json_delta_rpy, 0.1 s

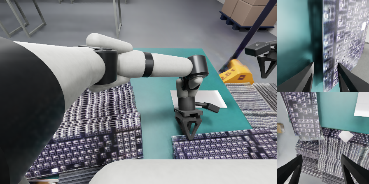R 395 -370 204, -34 -1 -94, 94 2 -34, 59. L 294 -122 28, -70 -7 -71, -71 -6 70, 35. Base. Camera 65 60 481, 70 -1 -72, 0 -100 1

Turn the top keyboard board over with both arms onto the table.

{"right": {"grip": 0.67}, "left": {"position": {"x": -2.4, "y": -0.3, "z": -1.3}, "rotation": {"roll": 0.1, "pitch": -0.1, "yaw": -0.1}, "grip": 0.40}}
